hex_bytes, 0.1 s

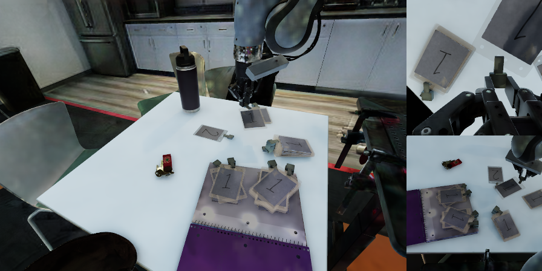R 128 361 658, 3 99 10, -87 7 -49, 20. Camera 467, -5 61 79, 100 7 0

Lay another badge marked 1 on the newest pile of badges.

7476E18368067F882AFFF
